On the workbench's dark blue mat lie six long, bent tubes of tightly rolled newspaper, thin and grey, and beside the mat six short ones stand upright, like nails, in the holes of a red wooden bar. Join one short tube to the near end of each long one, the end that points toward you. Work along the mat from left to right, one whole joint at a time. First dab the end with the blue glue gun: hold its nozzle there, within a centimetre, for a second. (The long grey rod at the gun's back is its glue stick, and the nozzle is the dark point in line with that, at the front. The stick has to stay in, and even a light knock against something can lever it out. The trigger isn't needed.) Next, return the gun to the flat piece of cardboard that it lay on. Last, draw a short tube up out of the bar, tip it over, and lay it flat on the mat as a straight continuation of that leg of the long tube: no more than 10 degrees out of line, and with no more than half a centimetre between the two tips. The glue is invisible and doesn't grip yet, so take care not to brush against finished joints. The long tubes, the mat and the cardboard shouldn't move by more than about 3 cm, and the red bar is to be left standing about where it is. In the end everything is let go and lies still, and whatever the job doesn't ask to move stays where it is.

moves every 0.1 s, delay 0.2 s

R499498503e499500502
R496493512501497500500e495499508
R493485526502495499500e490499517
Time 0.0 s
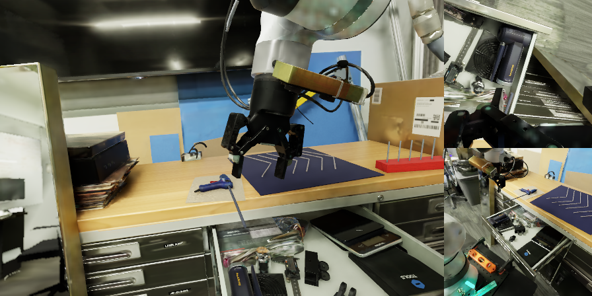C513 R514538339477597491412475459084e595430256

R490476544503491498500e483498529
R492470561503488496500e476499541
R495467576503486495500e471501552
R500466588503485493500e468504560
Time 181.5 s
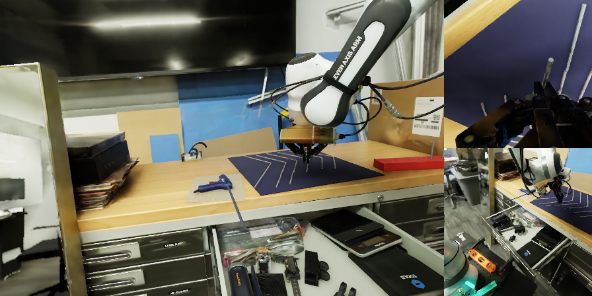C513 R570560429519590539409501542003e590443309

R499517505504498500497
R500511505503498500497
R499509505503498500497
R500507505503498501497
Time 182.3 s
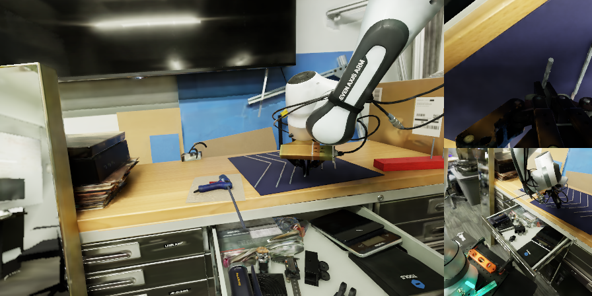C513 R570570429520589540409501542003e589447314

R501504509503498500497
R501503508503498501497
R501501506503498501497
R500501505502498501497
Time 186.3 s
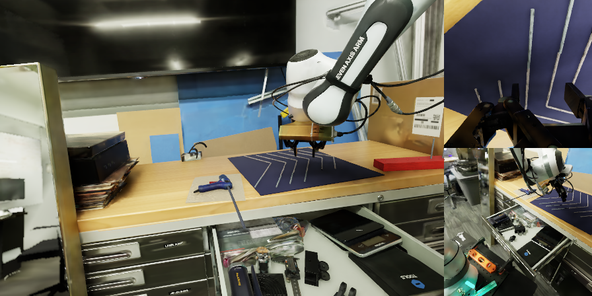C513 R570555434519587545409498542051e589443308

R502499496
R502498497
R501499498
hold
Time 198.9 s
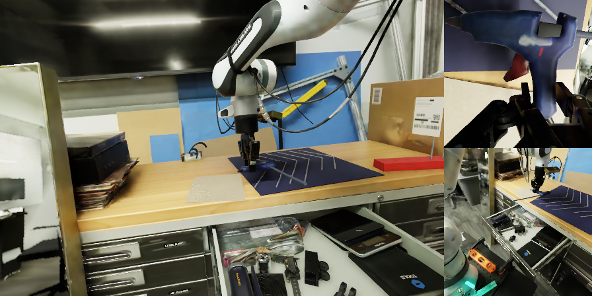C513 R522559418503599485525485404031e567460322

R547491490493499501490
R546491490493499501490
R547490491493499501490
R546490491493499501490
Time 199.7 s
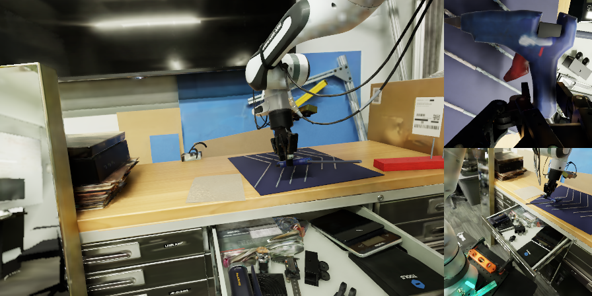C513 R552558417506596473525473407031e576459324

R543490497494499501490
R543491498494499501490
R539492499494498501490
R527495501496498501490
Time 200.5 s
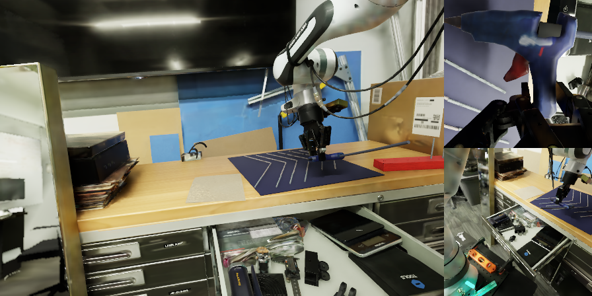C513 R575555417505593464524464410031e583460326

R506511502
R504509503
R503508503
R503508504
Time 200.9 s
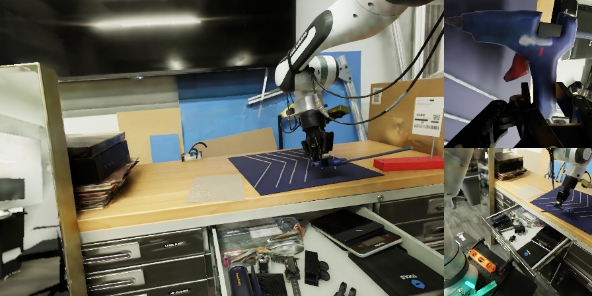C513 R577560416506592462524462411031e583462328

R503506505
R502507505
R502508505
R502507505
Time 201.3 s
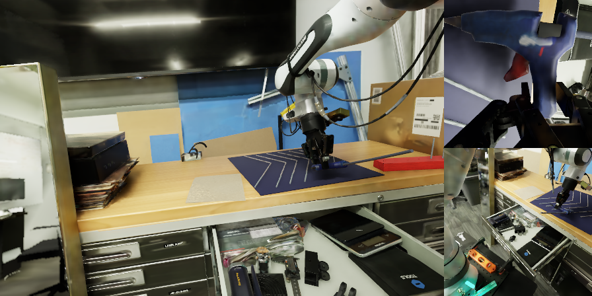C513 R577562416506592461525461411031e583463329

R502505504
R502503504
R502502504
R502501504
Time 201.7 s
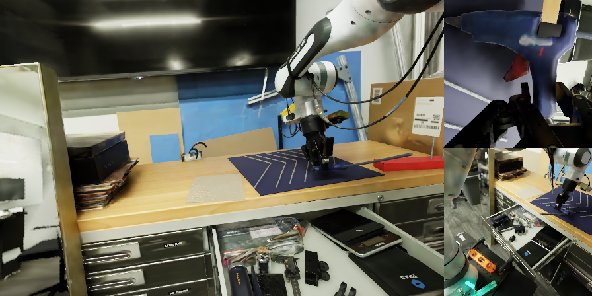C513 R577564416506592461524461411031e583463329

R502501504
R502501503
R501501502
hold
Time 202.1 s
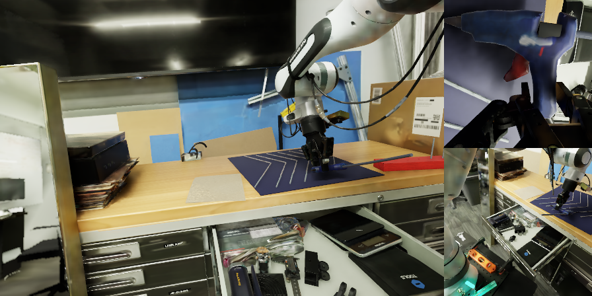C513 R578564416506592462525462411031e583463329

hold
hold
hold
hold
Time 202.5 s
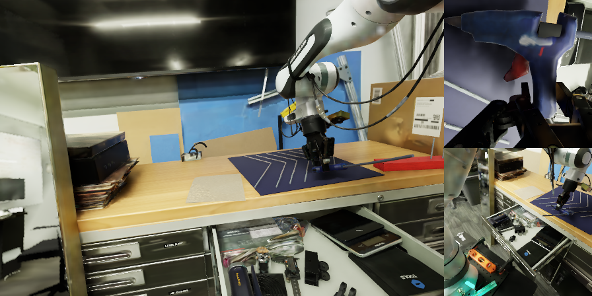C513 R578564417506592462526462411031e583463329

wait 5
R500490500
R500480500
R487469499501500500490
R475460496502500501490
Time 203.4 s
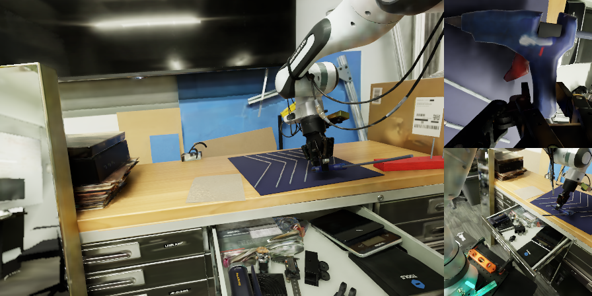C513 R578564417506593463526463411031e583463329

R462467493503500501490
R454478490503501500490
R453489488503502500490
R453498488504502500490
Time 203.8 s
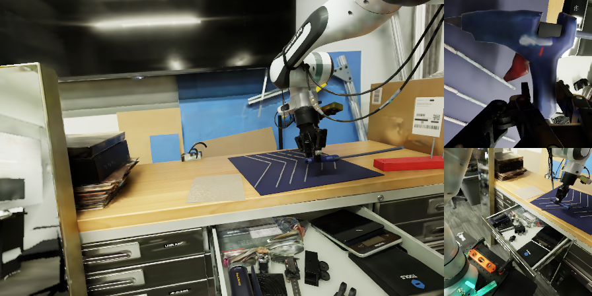C513 R571556419505594467528467410031e581461327

R454502489505503500490
R457502489505503500490
R457500489505503500490
R456499489505503501490
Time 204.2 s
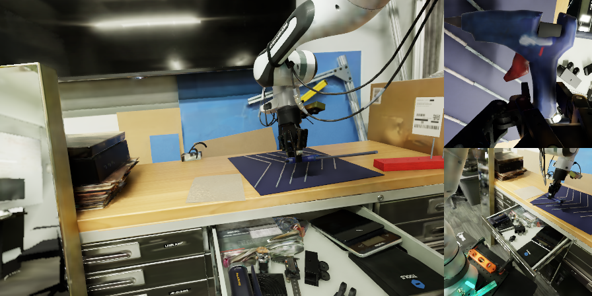C513 R555556419505596471529471409031e576460325

R456499489505503501490
R456499489506503501490
R456499489506503500490
R457499489506503500490
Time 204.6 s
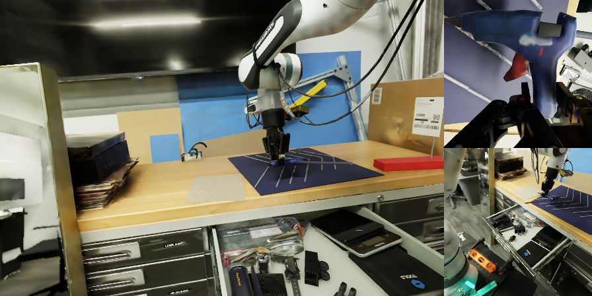C513 R541557418504597476530476407031e572460324

R456499489505503500490
R456499490505502500490
R458500491506502500490
R458502493506502500490
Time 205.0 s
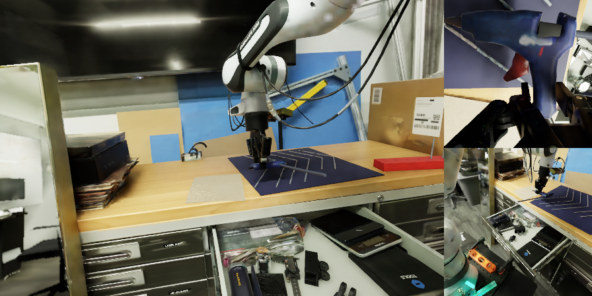C513 R527558417502598482530482406031e568460322

R457504494506502500490
R459504495506502499490
R458505496506502499490
R457505498506502499490
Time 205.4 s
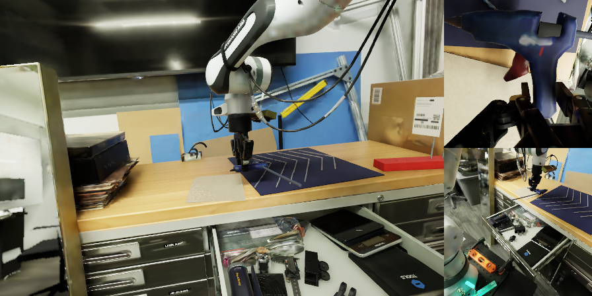C513 R512558416500599487530488405031e564460320

R457504500507502498490
R457506503507502498490
R456507504507502498490
R460508505507502498490
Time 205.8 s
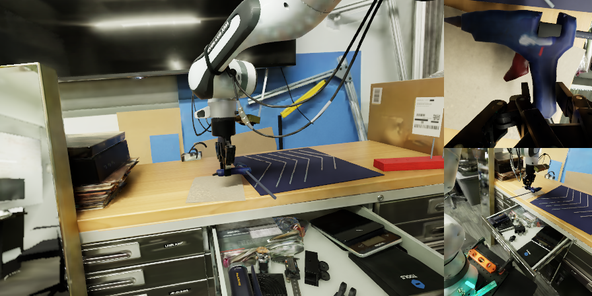C513 R498560413499600492530493405031e559462319

R470518506506502498490
R480526506505502498490
R490528507503502498490
R497525507502502498490
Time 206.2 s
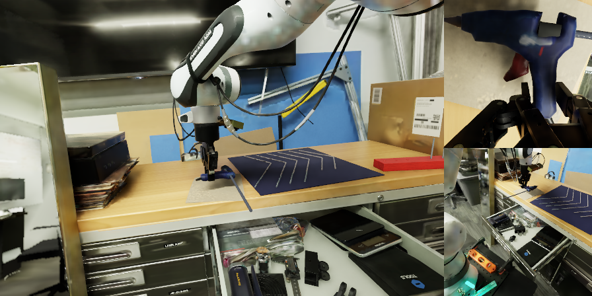C513 R486563413498600497530498405031e554465319

R500519506502502498490
R500513506502502498490
R501506505502502498490
R501504505502501498490
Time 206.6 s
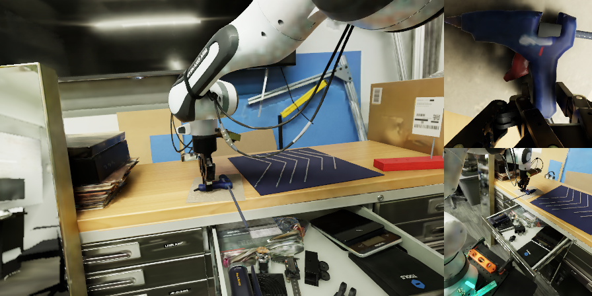C513 R485571413498600498530498405031e552469321

R501504504502501498490
R501504504502501498490
R501504504502501498520
R501503504502501498520
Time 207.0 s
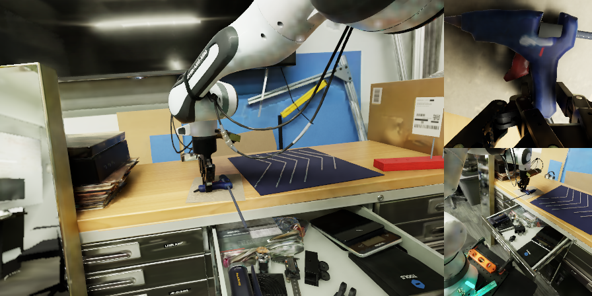C513 R484571413498600498530498404031e552470321

R501503503502501498520
R501502502501501499513
hold
hold
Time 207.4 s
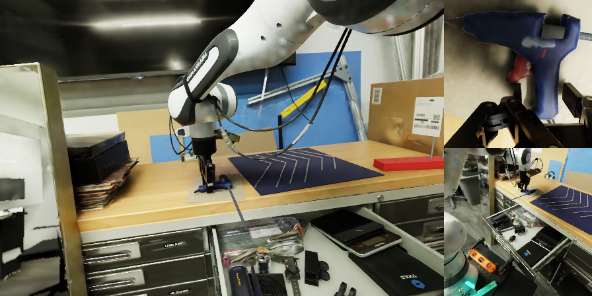C513 R485572414500600500529500404049e552470321

hold
hold
hold
hold
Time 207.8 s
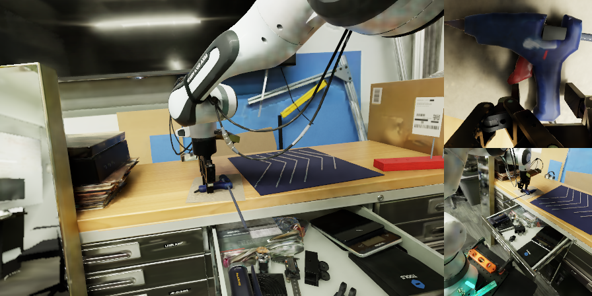C513 R485572415500600500529500404051e552470322

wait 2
R500492499
R500485499
R501472499
R502462497
R503458495
R504458494
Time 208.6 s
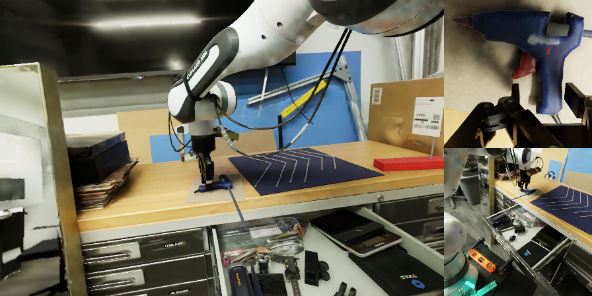C513 R484569416499600501529501404051e552470321

R504470493
R504483493
R504493493
R504497493
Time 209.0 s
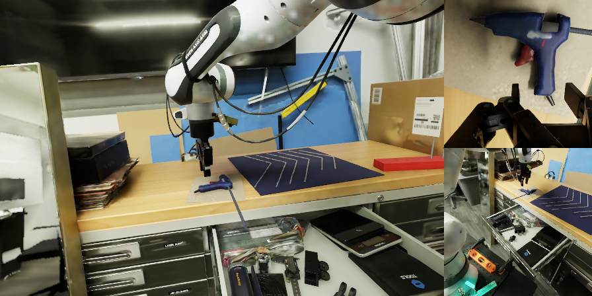C513 R484558416499600502529502404051e553467320

R504498493
R504498494
R503497495
R502497496
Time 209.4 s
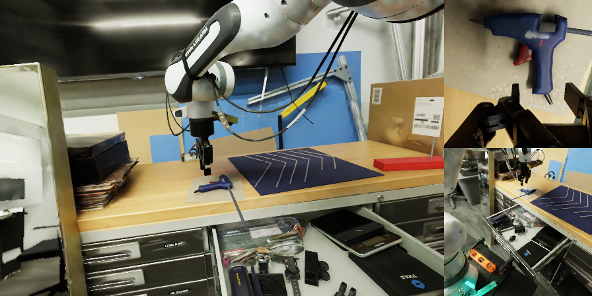C513 R484558416500600501529501404051e553466320

R502497497
R501498498
R501499498
hold
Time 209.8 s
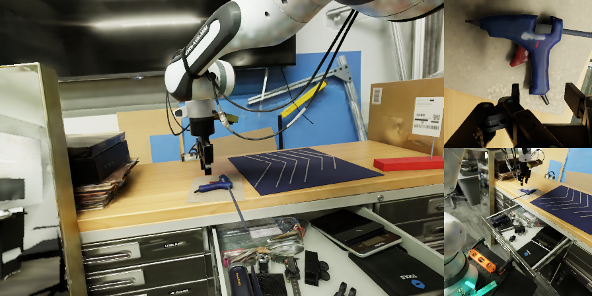C513 R485557415500600500529500404051e553466319

hold
R501501498
hold
hold
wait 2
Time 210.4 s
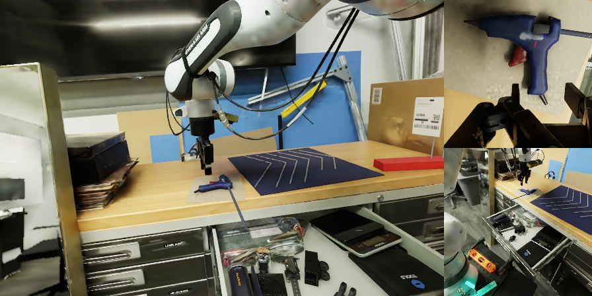C513 R485557414501600500529500404051e553466319

hold
R503501504e501501501
R513501512502501499500e504500502
R530502523505502496500e508499504
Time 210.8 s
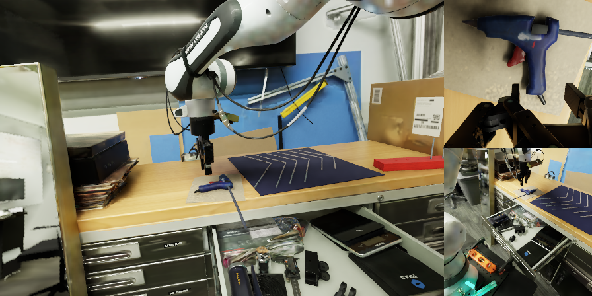C513 R485557414501600500529499404051e554465319

R551503535507503493500e514497507
R570503546510504491500e520495508
R588502553511505489500e526493509
R603500556513505487500e530491509
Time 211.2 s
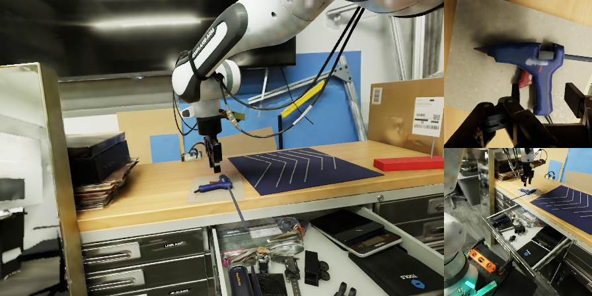C513 R495557420507600504527502404051e556465320

R616498555514504485500e534489508
R626496552514504484500e537487507
R633493547514503483500e540486505
R638491540513501482500e542486503
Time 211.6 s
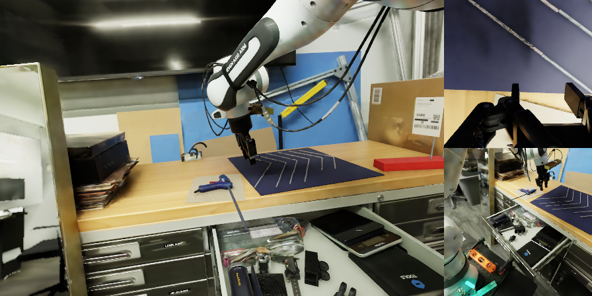C513 R528557438523596517524511404051e565463323

R641490532512500481500e543485500
R641489522511499481500e544485497
R638489512509497481500e544484494
R632490503507495481500e543484492
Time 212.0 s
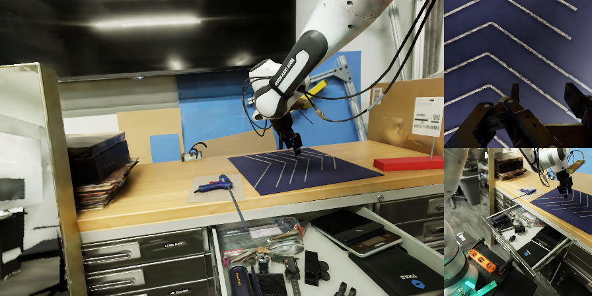C513 R573554452544585529526519405051e577460325

R625491494505494482500e542485489
R617494485503493484500e540485487
R608496478501493485500e538485485
R599499472500492487500e536486483
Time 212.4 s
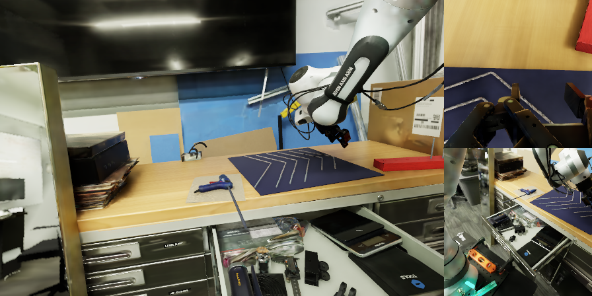C513 R616551454560571536534518408051e591456323

R588501468499492489500e533487482
R577503465497492491500e529488482
R567504464496492492500e526489482
R556504465496493494500e522490483
